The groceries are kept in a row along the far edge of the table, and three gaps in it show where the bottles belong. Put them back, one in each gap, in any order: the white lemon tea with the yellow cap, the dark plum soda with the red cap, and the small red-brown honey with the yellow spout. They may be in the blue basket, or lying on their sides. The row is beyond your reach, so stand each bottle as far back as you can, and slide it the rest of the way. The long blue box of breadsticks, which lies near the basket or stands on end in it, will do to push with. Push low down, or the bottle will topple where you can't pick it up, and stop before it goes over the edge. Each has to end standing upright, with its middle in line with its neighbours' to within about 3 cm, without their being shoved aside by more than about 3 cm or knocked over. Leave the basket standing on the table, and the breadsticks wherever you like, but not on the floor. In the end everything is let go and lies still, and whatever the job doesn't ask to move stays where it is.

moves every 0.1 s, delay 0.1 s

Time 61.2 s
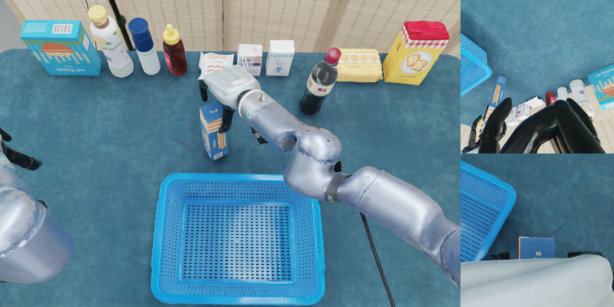C569 R492657332457588479457500590074e564589254 L414630299528588538421498561069e402588244

hold
hold
hold
R500500500500500500460
R500500500500500500460
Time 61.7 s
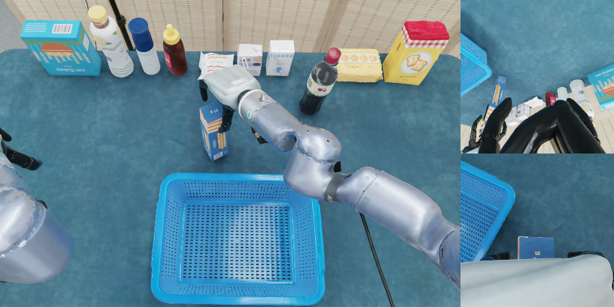C569 R492657332457588479457500590067e564589254 L414630299528588538421498561069e402588244

R500500500500500500460
R500500500500500500464
R500500500500500500465
R500500500500500500465
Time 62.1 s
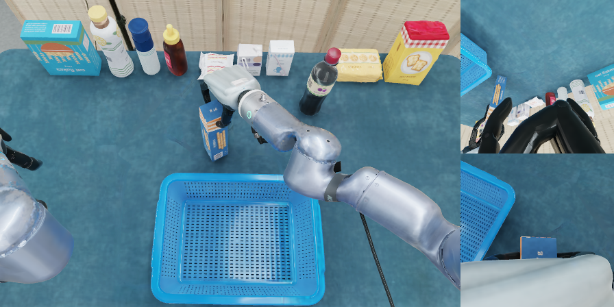C569 R492657332457588479457500590040e564589254 L414630299528588538421498561069e402588244

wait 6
R500497500
R500494500
R502484500500497501490
R503477500501495502490
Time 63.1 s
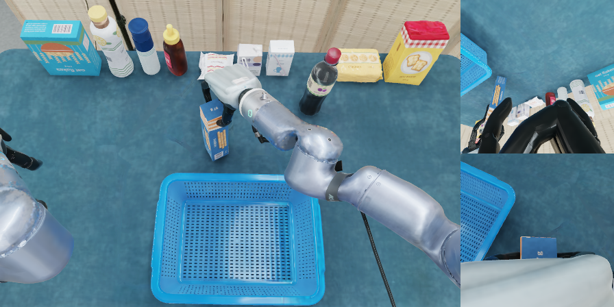C569 R493655332457588478455500589040e566587253 L414630299528588538421498561069e402588244

R513479499504493505490
R522488496506490506490
R537498495508491507490
R541498494510493509490
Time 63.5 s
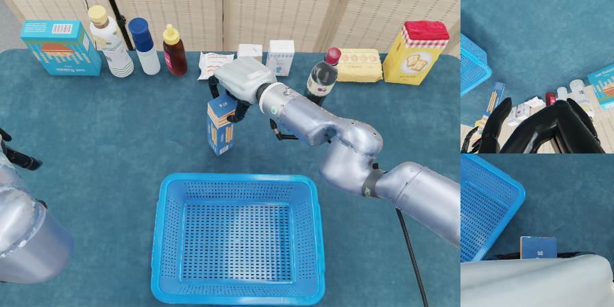C569 R499649331454586480446491584040e574583250 L414630299528588538421498561069e402588244

R545503490511496510490
R547504489512498511490
R546507488513503511490
R544507487514506510490
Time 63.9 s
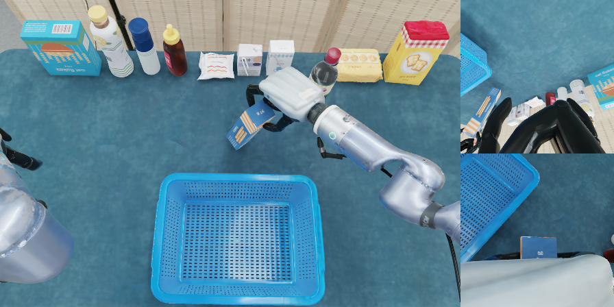C569 R518651327444583492445471578040e591595239 L414630299528588538421498561069e402588244

R540506486513511510490
R541507488514514508490
R537507488512517508490
R536507489511519506490
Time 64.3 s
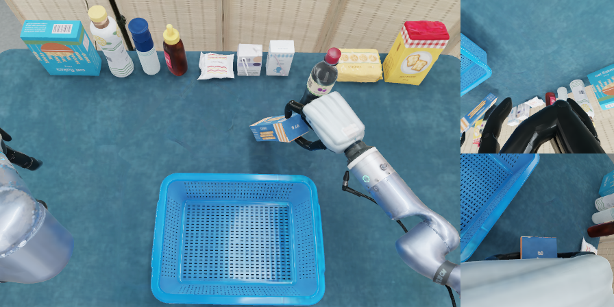C569 R535654322438576517461450577040e599615219 L414630299528588538421498561069e402588244

R531506489509520506490
R531507490507521505490
R527508491505521504490
R525508493504521503490
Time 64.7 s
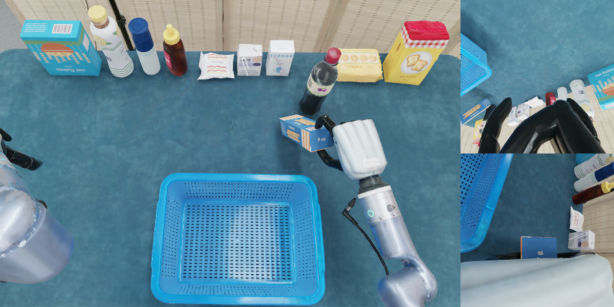C569 R548658318443570544485439578040e591634200 L414630299528588538421498561070e402588244

R516507498501517502490
R509505503499512501490
R502501505499506501490e493504503
R499500504e506497508
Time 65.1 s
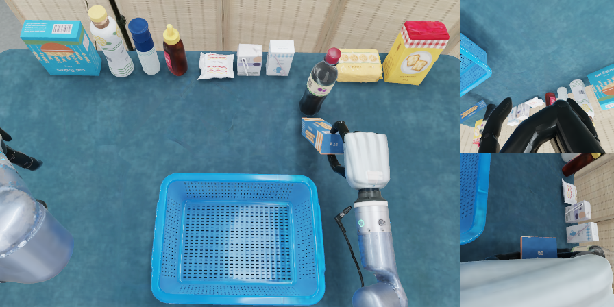C569 R555662317454570555502438579040e577643192 L414630299528588538421498561070e402588244

R497498503
R499499501
hold
hold
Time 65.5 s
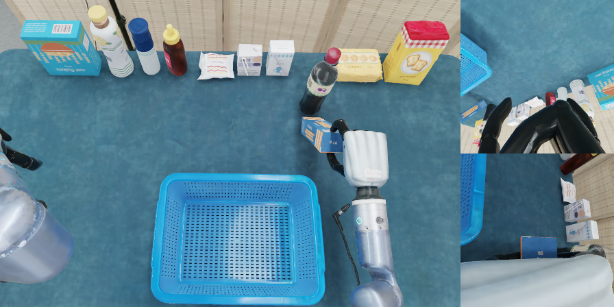C569 R554662318454569556504439579040e578643193 L414630299528588538421498561070e402588244

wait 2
R499500503501501500490
R498500505
R498501509501501500490
R500500513e510493520
R501500520e513490528
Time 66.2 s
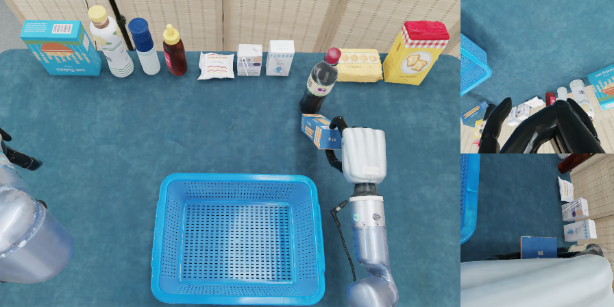C569 R554662321455569557505438578040e578643197 L414630299528588538421498561070e402588244

R501499525
R501499531
R501497535
R502496538e500482544
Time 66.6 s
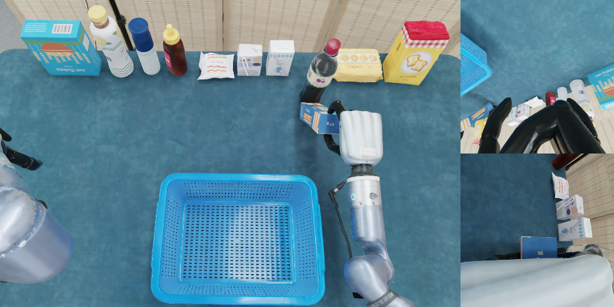C569 R554663331454569557505438578040e580639209 L414630299528588538421498561070e402588244

R502496538e497479545
R501496537
R500497535
R499497527
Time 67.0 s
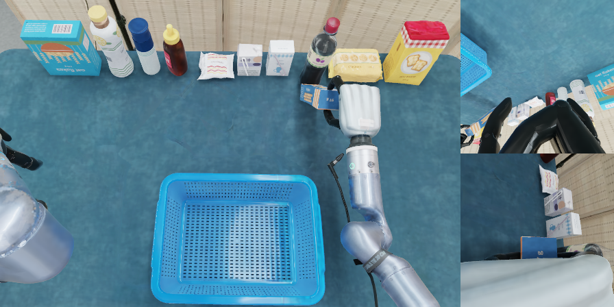C569 R556663346454568557506438578040e578632225 L414630299528588538421498561070e402588244

R499496519
R499497511
R500498507
R500498504
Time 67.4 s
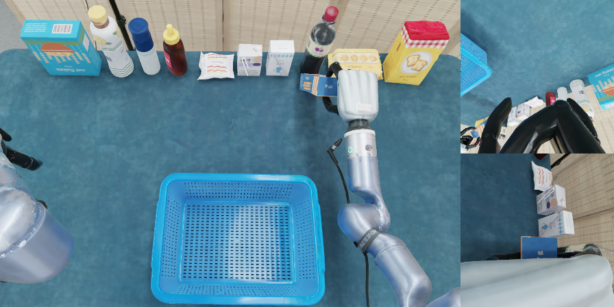C569 R556663353454568557505438578040e573629233 L414630299528588538421498561070e402588244

R500498502
hold
hold
R500497498502499499490
R500496495
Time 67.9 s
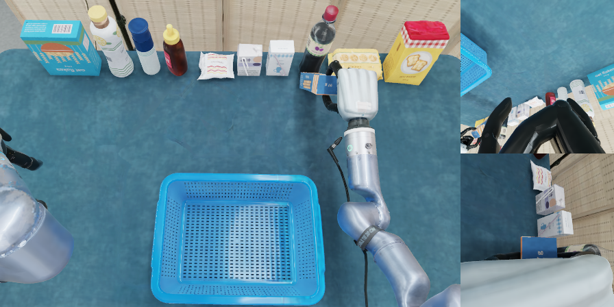C569 R556662353454568557505438578040e573628233 L414630299528588538421498561070e402588244

R501490485504498500490
R502485477506497502490
R510478468506495503490
R513471463506493503490
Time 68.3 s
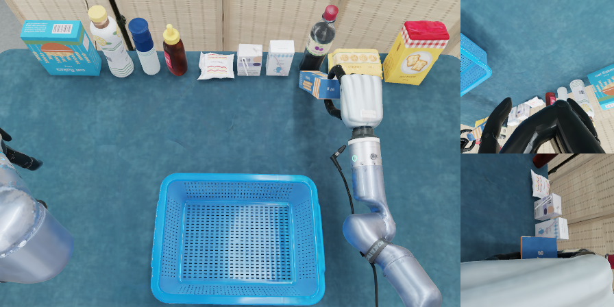C569 R555657347451564560502432574040e579629227 L414630299528588538421498561070e402588244

R516476469500494504490
R514485476493494505490e537480477
R510492484487496505490e531477484
R509497489484497504490
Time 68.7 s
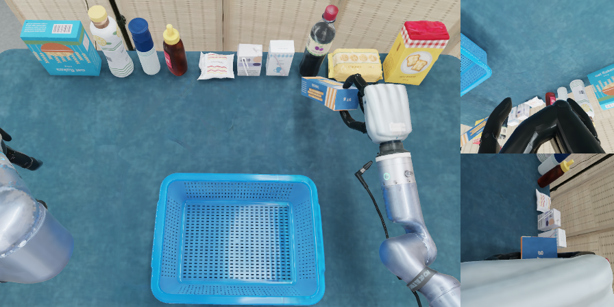C569 R560648335442562553499434575040e594625216 L414630299528588538421498561070e402588244

R504501492483497504490
R504502494485497501490
R500501495487496502490
R499501496489496501490
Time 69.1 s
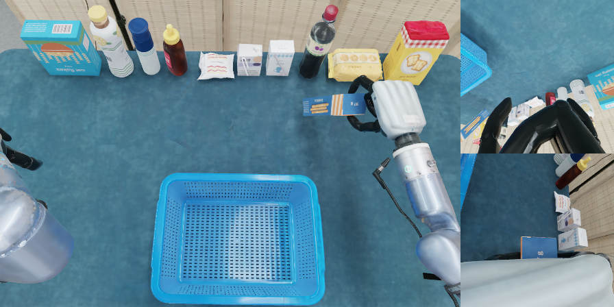C569 R562648332439571537497452588040e601617213 L414630299528588538421498561070e402588244

R499501496490497500490
R498502496490498500490
R498503496489499499490
R498502496489500498490
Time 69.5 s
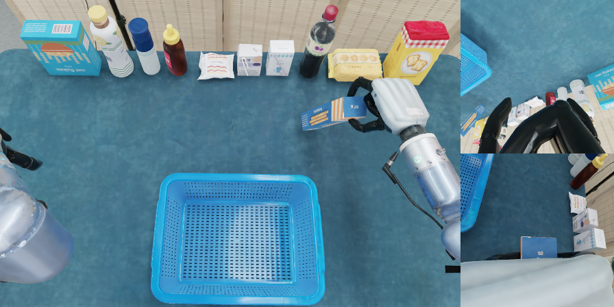C569 R562649331439575524493465594040e605604218 L414630299528588538421498561070e402588244

R499503496489501497490
R499504496489502497490
R499505496489504496490
R499505496489505496490
